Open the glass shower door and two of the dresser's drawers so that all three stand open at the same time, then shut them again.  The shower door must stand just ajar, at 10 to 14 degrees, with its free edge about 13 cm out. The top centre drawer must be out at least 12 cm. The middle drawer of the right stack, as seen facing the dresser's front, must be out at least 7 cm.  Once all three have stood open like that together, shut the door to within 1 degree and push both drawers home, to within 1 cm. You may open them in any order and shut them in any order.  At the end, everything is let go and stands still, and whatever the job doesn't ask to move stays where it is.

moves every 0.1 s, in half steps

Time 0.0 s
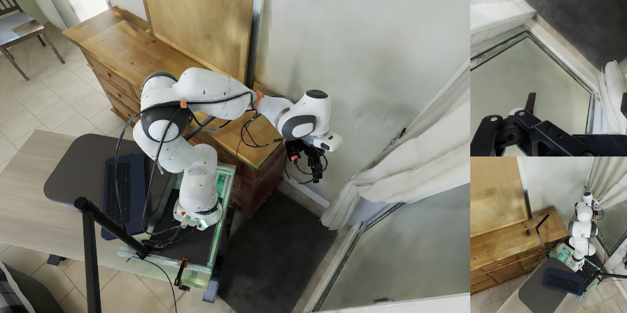C557 R573722370515594471502529596088e450624371

R500504487498504499491
R501508473500508497491
R499520432498518493465
R499528393496528489472
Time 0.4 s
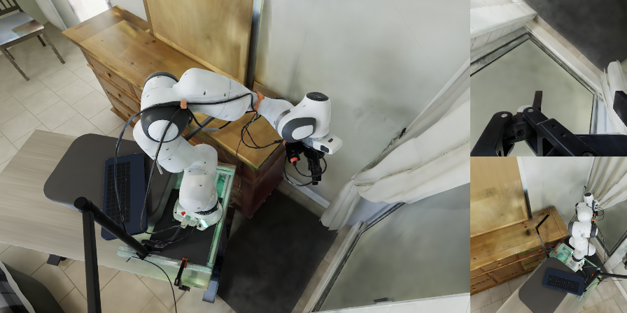C557 R572723367514594470506529595071e450623371

R494538347493540482460
R487544319493548480469
R484542304495552474479
R482536300496554469488
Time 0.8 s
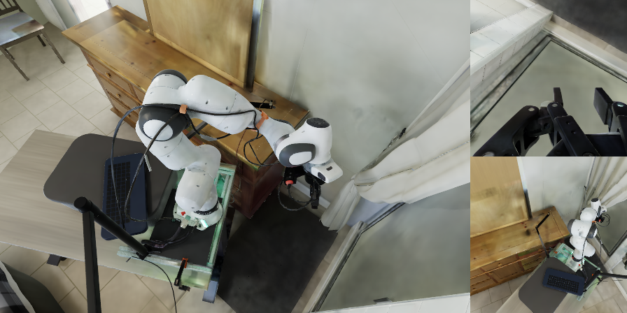C557 R571730341515592464531530590038e452623372

R487524299500554464500
R496516301500552460500
R518500305503546457500
R537490307501540456500
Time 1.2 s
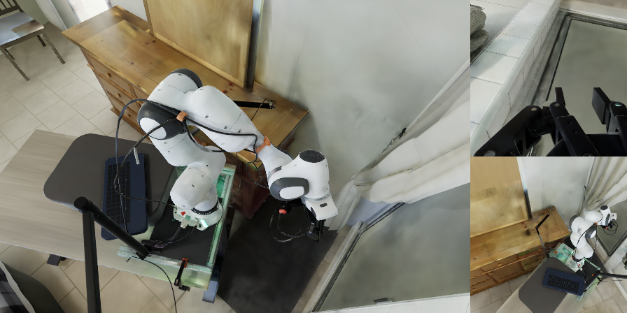C557 R571731311524588460558520579036e457623371

R568478318500528454500
R597468327500520454500
R624466351499510459500
R641470368500504464500
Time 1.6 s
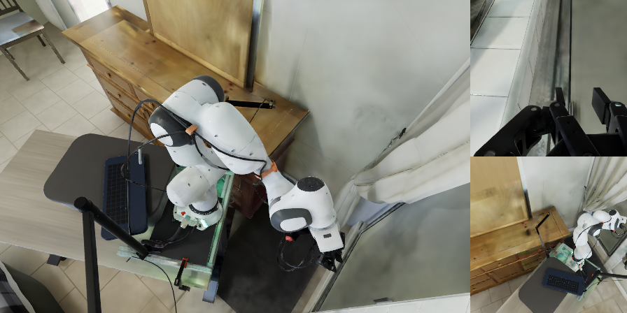C557 R580727289537582456568509573036e467622365

R638480399499498474500
R631490421502496481500
R604494446501496488500
R580494461500498490500
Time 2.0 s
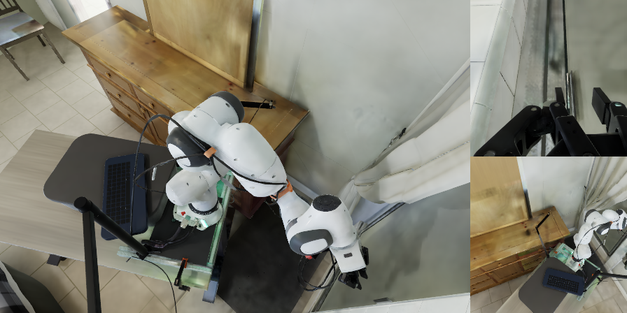C557 R596724277546577456568502574036e480623352

R552494474499498494500
R531492483
R517492488
R510492490
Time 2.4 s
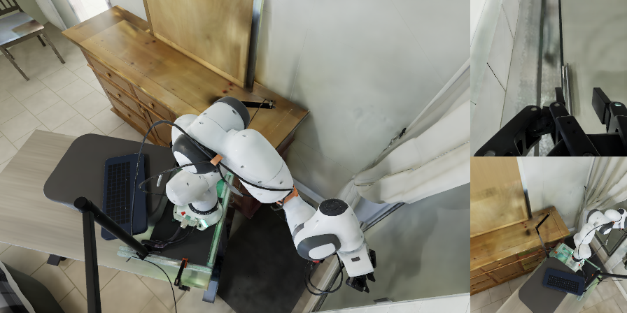C557 R601725275547577457567500574036e483625348

R509492492
R509492492
R506494492
R505498494
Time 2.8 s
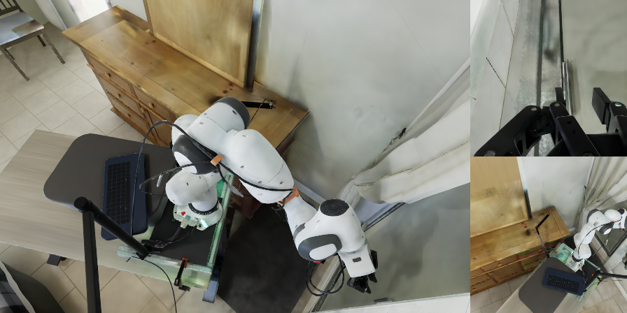C557 R602724274548576456567500574036e483625348

R502500497
hold
hold
hold
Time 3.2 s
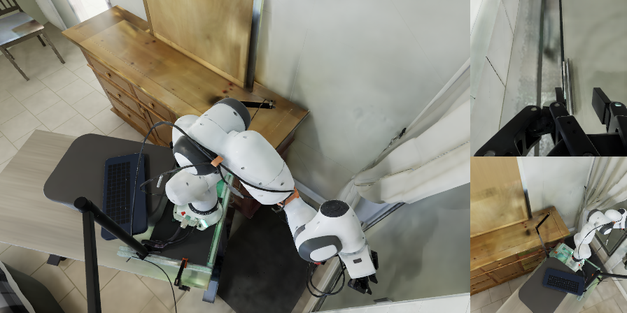C557 R602724274548576457567500574036e484625347

hold
hold
hold
R506508495
R513516490
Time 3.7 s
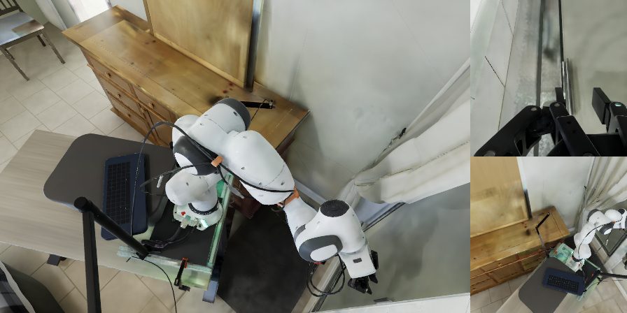C557 R603724274548576456567500574036e484625346

R526530479
R533542470
R537548465
R538550464502500501500
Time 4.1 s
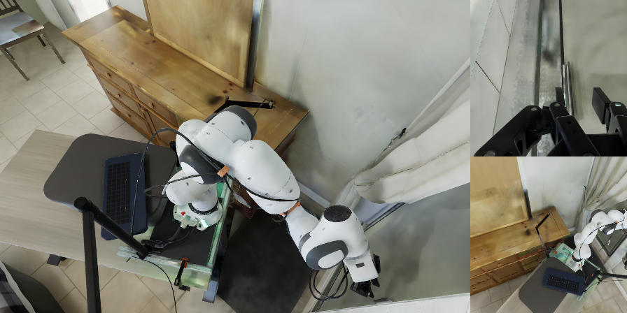C557 R606729271548576456567501574036e488627341

R537544468
R535538474
R528528483
R521520489
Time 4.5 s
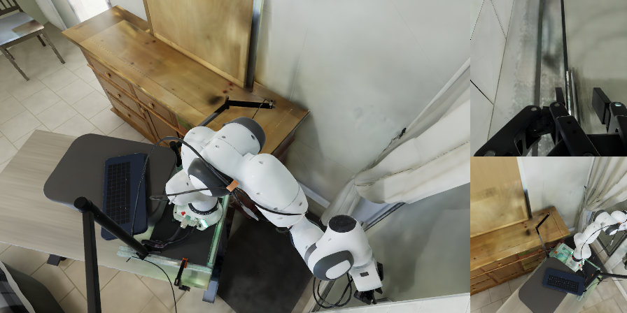C557 R609734267548577457567500574036e493630336

R515510494
R510504497
R507502498498500499464
R506502499500500500464
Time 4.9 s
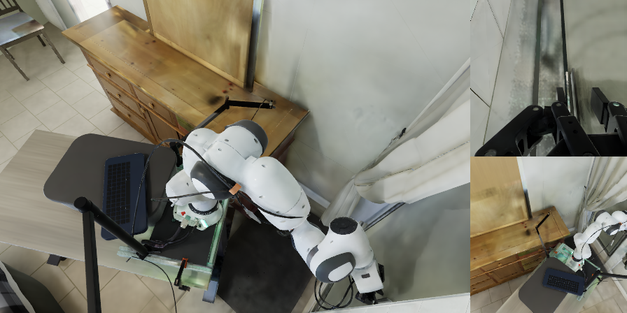C557 R611735266548577457567500574029e494631335

R506504499500500500467
R506502499500500500476
R504502501500500500485
R503502500500500500494
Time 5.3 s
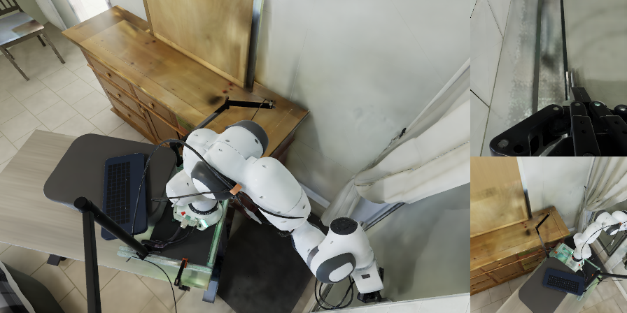C557 R611736266548576457567500574003e494631335

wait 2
R498502506500502500500
R492502511
R481502521500506500497
R469502531502508501497
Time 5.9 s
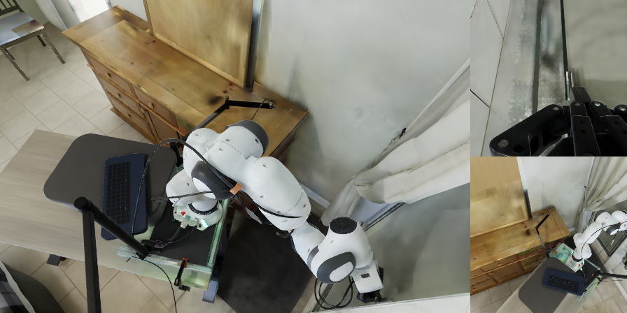C557 R611736266548576456568500574003e494631335

R455502546502512501497
R441502558502514504497
R429502569502516504497
R423502577502518504497
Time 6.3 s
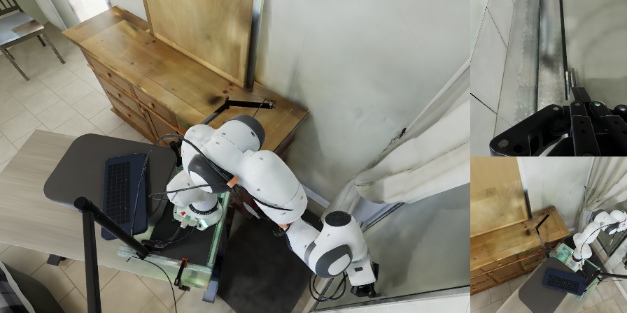C557 R606736270546576454571499570003e492629339

R421502583502518504497
R420502585500518503497
R424502586500518503497
R428502584500518503497
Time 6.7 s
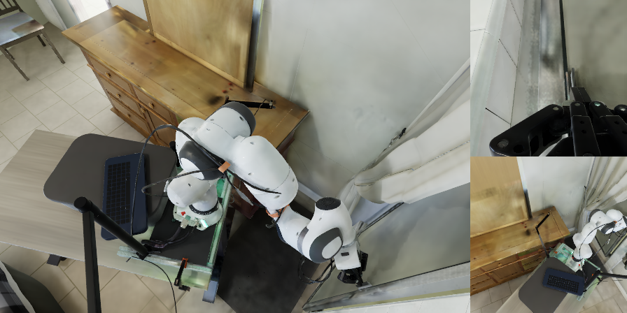C557 R598736279542576451576499565003e486626345

R437500575500514503497
R445500569499512502497
R454500558499510502497
R461500551499508502497
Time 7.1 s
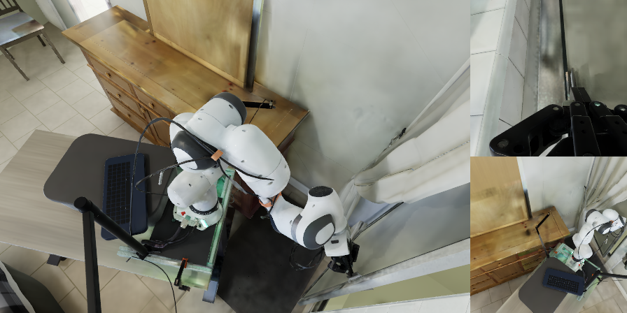C557 R593736285540577449580499560003e482624351

R471500538499506502497
R477500530
R482500524
R484500521
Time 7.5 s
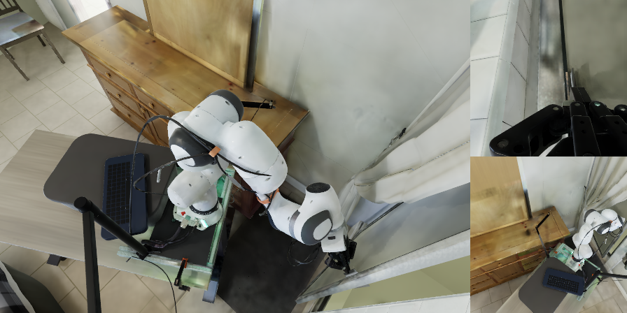C557 R591736287539577449581498559003e480623353

R481500525498502503533
R476500532498502503533
R467500543496502502531
R454496543496504502522
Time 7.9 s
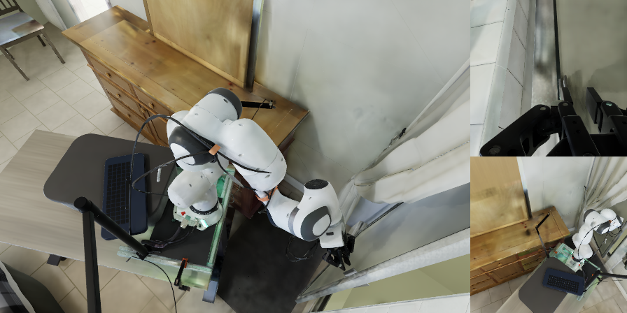C557 R591737292539577450580498560027e479623354

R451492538493504502514
R451490531493506502505
R459490517493506502500
R468490509494504501500
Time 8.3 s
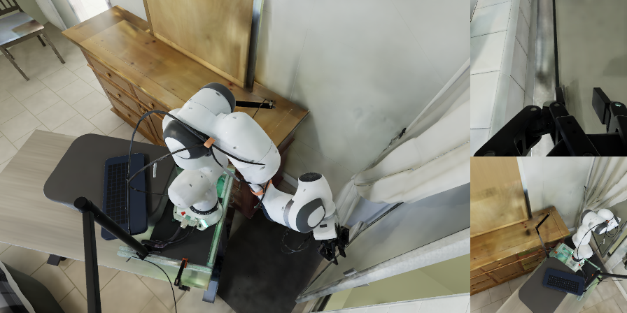C557 R587737296539577449581498559036e476622357

R474492501494504501500
R480494497
R482496497
R482496497
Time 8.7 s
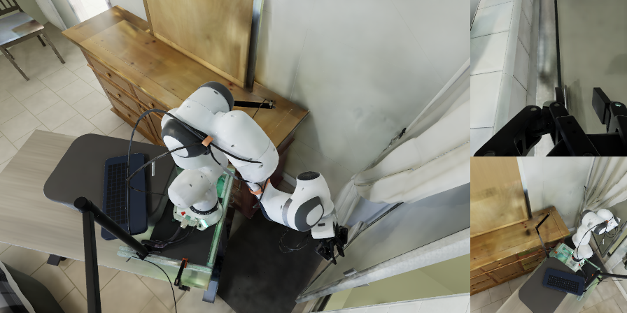C557 R586736296539576448581499558036e475622358

R486496499
R490496500
R494496501
hold
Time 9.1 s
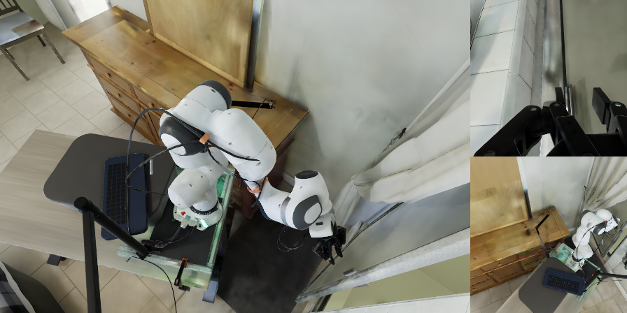C557 R584736296538575446582500558036e473622359

hold
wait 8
R502502514500498503500
R502504527501496506500
R497506566499488512500
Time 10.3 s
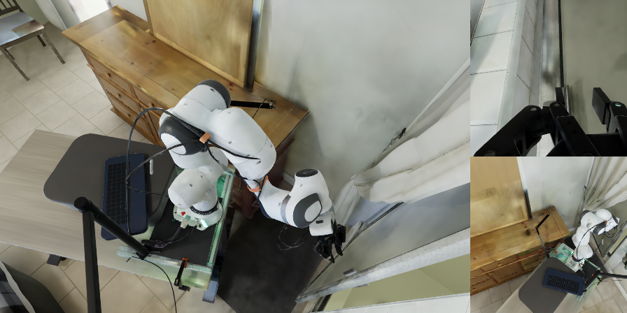C557 R584736299538576447581501559036e473622360

R489508600498482519500
R478504644497472528500
R467498676494464531500
R460488698495458534500
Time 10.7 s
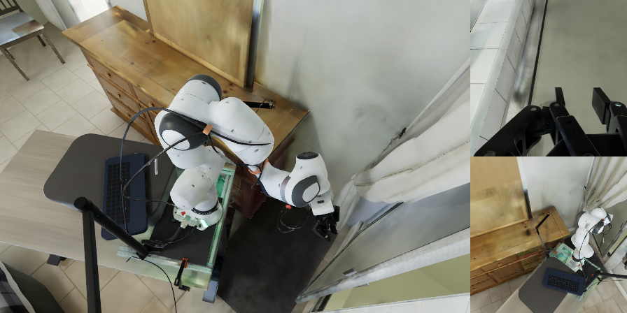C557 R585739316535580451574509567036e470622364

R453480706496452532500
R447474708500448533500
R443472710504444531500
R433472710510440530500
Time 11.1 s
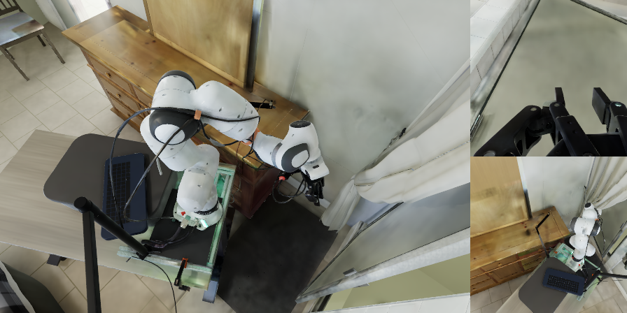C557 R578737354532586461550520584036e457622368

R427472711514436531500
R412474707519434532500
R405476704524432531500
R392478697529432532500
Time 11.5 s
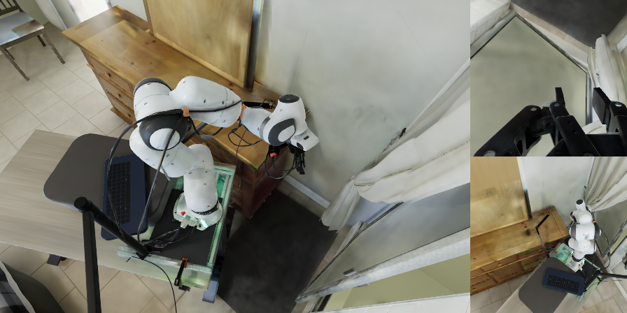C557 R565734388528594478518517597036e447624363

R384480691531430531500
R374480685534430531500
R368478683537430531500
R361472678540432530500
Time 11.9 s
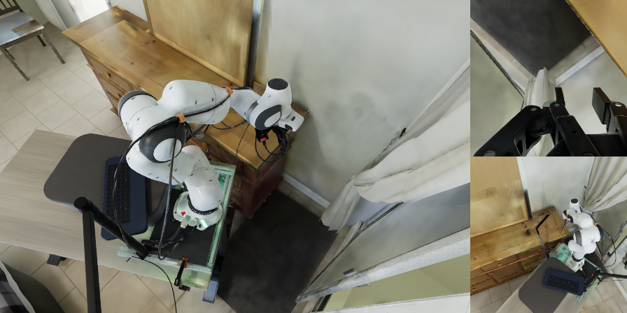C557 R545733418515599501483501599036e444625354

R357468675541432529500
R353460670544434528500
R350454667544436528500
R348446663545440527500
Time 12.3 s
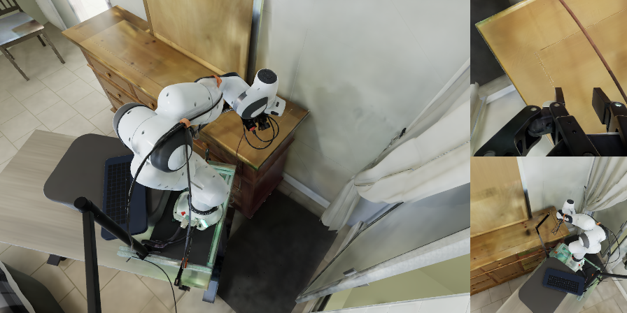C557 R521729444497597523454478586036e447625346

R346442662545442527500
R345440661543446526500
R344440658543450526500
R344442658542456524500
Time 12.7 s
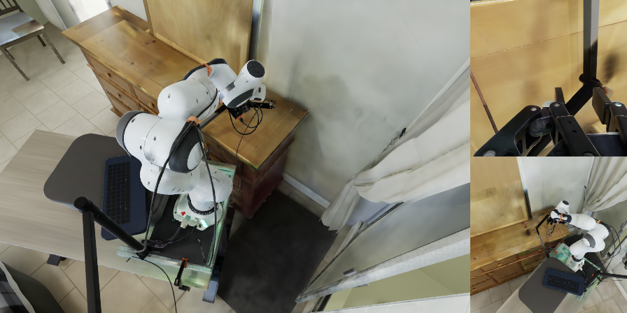C557 R492721466475589538438455564036e453624343

R347446658542460524500
R347448658540466523500
R345452656539470522500
R341456655537476521500
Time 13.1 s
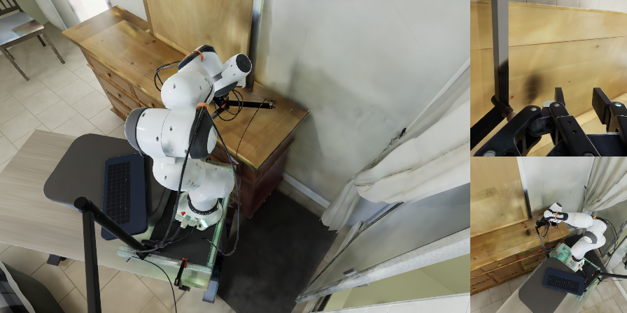C557 R464713485455576547436436542036e459623349

R337460655537482521500
R334464652534488521500
R330470650531492521500
R328478646527498523500
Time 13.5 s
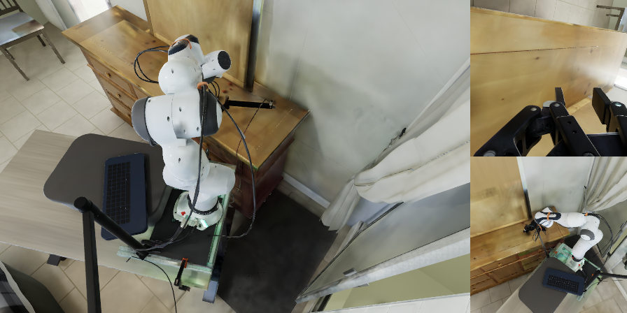C557 R433707502441561552443422526036e461622361

R327484645523502525500
R326496639518508526500
R326506636514512528500
R329522629507518528500
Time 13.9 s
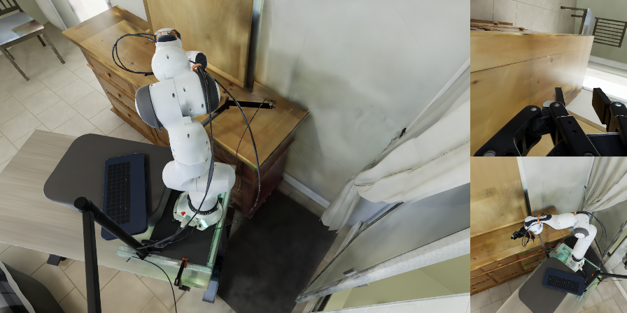C557 R402704516432547556456412520036e459624378

R331536623499522527500
R351554610495524524500
R366566599490526520500
R400572588487524513500
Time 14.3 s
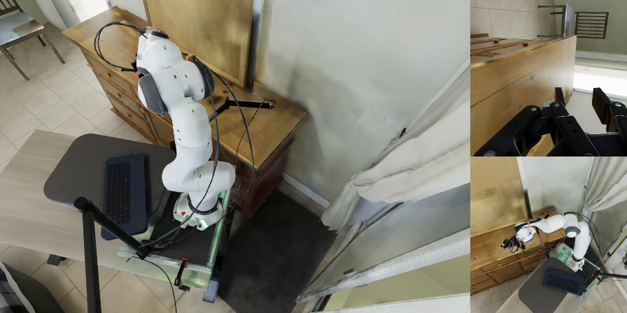C557 R375709525429538559471408525036e455630396

R425572576487524507500
R459560564490520503500
R480548553493516500500
R503534542495514496500
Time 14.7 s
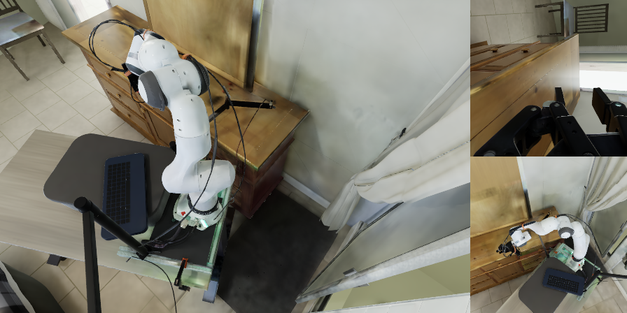C557 R363716530430538561478408532036e451637407

R518522536499512494500
R525516529500510493500
R528516526500510493500
R530518523499508492500
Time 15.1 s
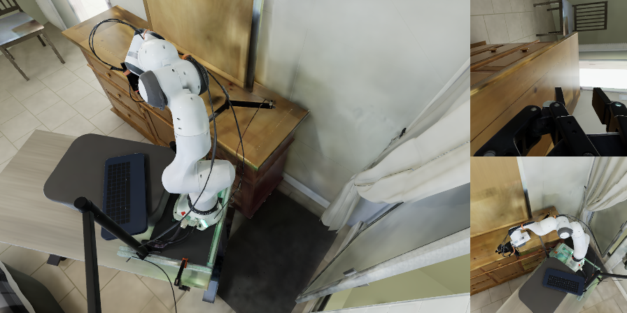C557 R363716531431538562479408533036e451638408

R529520522499508492500
R523516520500506493500
R515512514501504496500
R507508508
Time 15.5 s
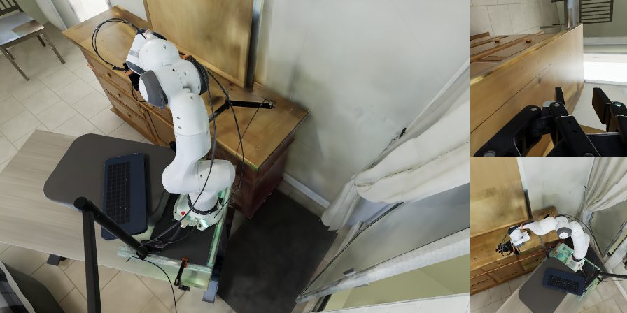C557 R366718534434540564477409533036e451639409

hold
hold
R500496497
R500496497
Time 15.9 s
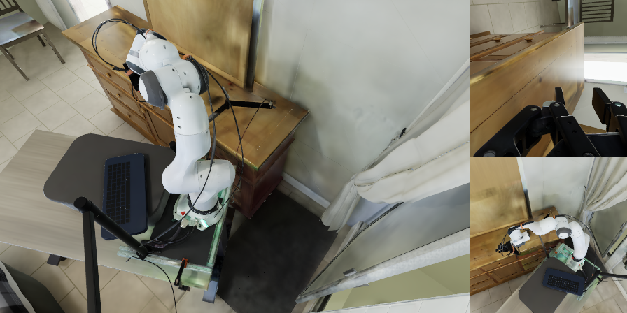C557 R366718534434540564477409533036e450640410

R501496498
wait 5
R494510498497502500500
R487520500494504501500
R466554502486508499500
R445586506480512500500
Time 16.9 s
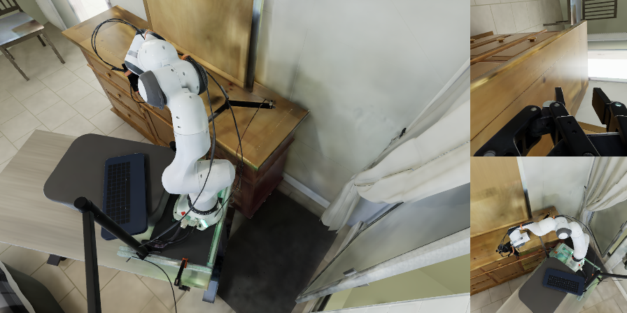C557 R364721533436543564478410538036e448641411

R428638505472516497511
R420678507468518493511
R432698503470516487528
R448700503472514484519
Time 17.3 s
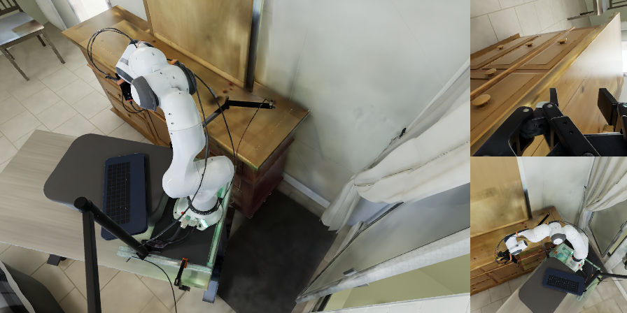C557 R354744530443555561478418553052e438652418

R472686504478512483518
R488668503481514483510
R500652503485514483500
R507640498488512483500
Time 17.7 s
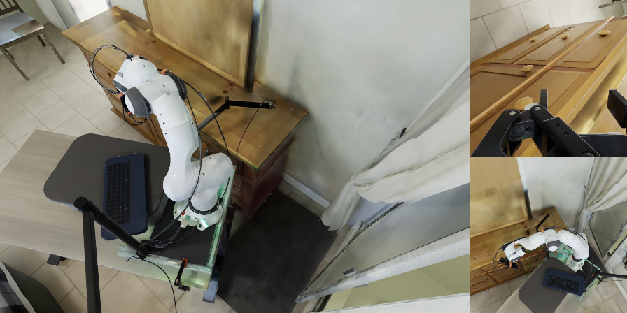C557 R353769528451566557472426561066e427666422

R510634493489510482500
R517634488489508482500
R525632487490508480500
R534634488490508480500
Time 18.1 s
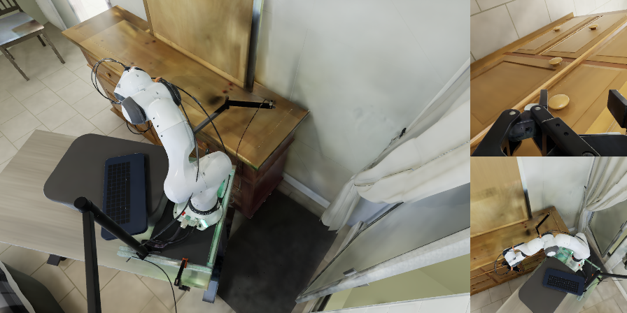C557 R356787524460574555467433566066e420676423

R543632487491506478500
R547630488493506477500
R555628487494504475500
R559624485495504474500
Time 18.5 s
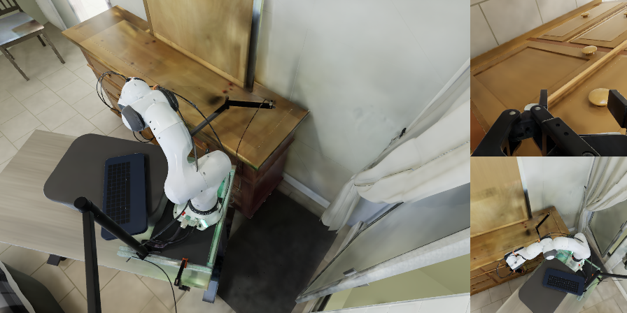C557 R362803521469579552461439569066e417685424

R566620483495502474500
R572616482495502474500
R579612479495502474500
R584608479493504472500
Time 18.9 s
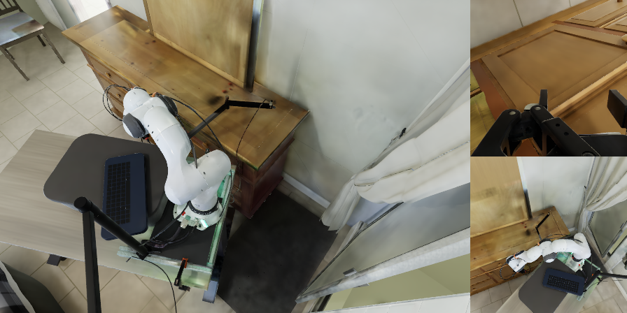C557 R372819517480585549453447571066e414694424

R589604472493504472500
R590600468493504472500
R592596462492504474500
R592590455489506474500
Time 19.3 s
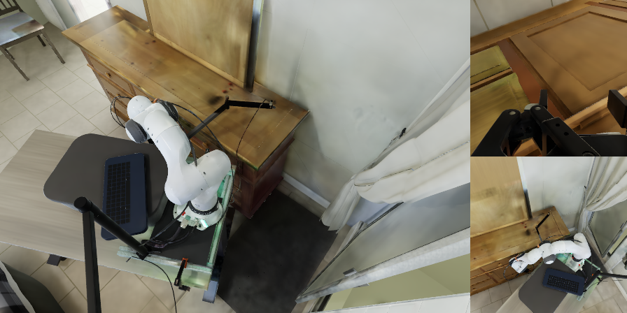C557 R387834511494589545447459574066e414703424

R594584446489506474500
R595578439487508475500
R597572433485510476500
R600566425484512478500
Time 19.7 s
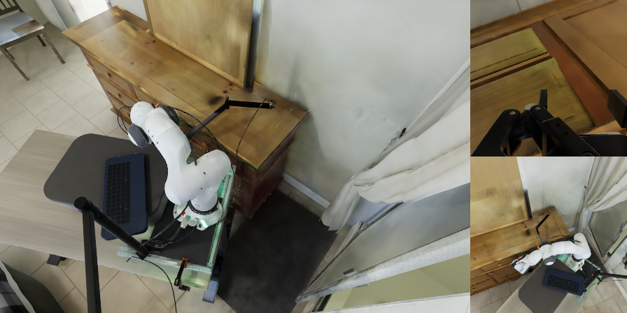C557 R401844503508591540444471578066e414709424

R603560420482516481500
R607554416479518481500
R608548414478520486500
R608546414477520487500
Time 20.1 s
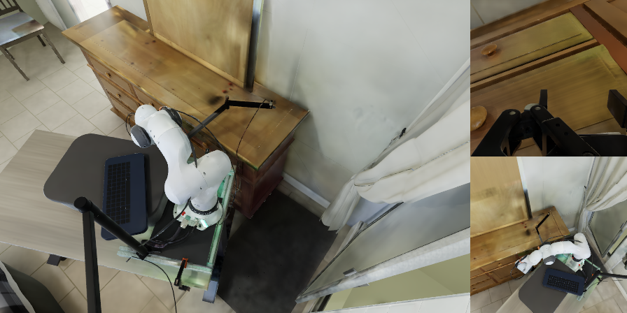C557 R414850493520592533448482583066e415712425

R606544417478518489500
R603542418480516490500e527510518
R592540422483514489500e520512513
R584538423483512489500
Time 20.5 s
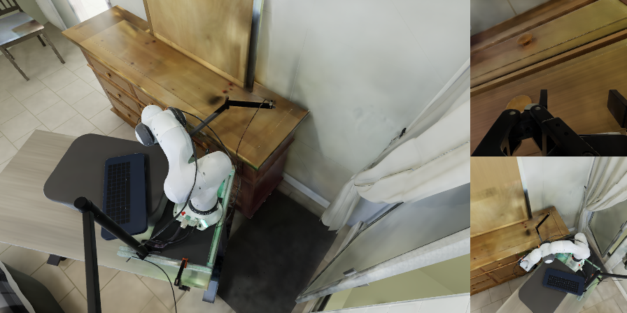C557 R429855484529593523454492589066e419714427

R575536429484508491500
R571534433486508492500
R560528445488506496500
R550522455490506497500
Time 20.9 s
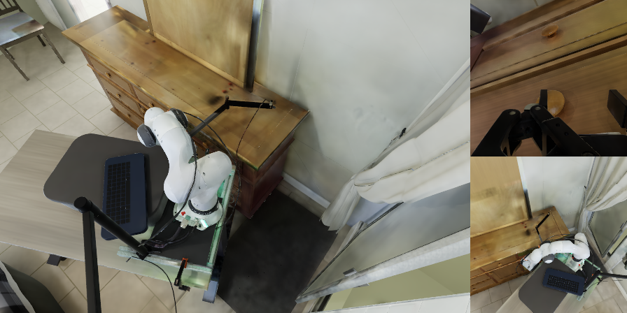C557 R440859475535592517457500590066e420716428

R531516466493506500500
R518512476494504501500
R510510480496504502500
R507510480496504502500
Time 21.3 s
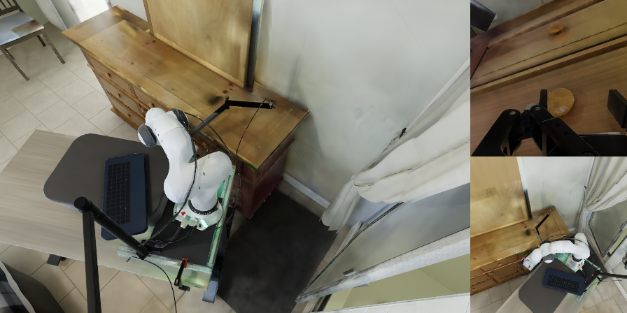C557 R442860474536592516457502590066e421717428

R507510480496504502500
R507510480496504502500
R508508483
R505508486
R500506493
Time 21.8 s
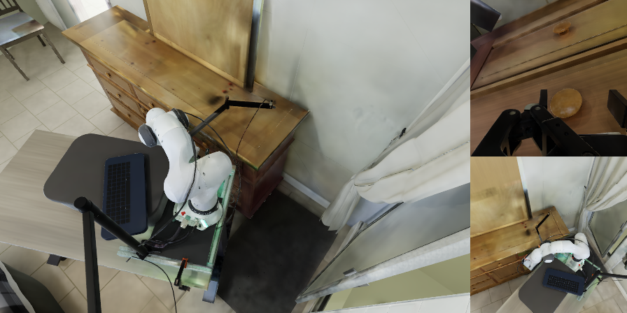C557 R444861472537592514458503591066e421717428

R495504496
R493502500
R493500502
R495500504
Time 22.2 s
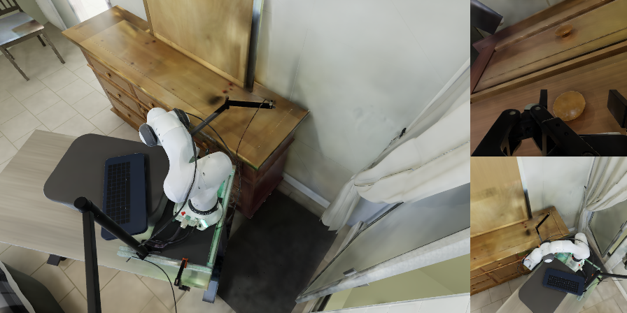C557 R443861471536592513459503591066e422717429

R496498505
R496498505
R498498506
R499498504
R499498504
R499498504
R499498504
R500498503
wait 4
R509508502
R518516503
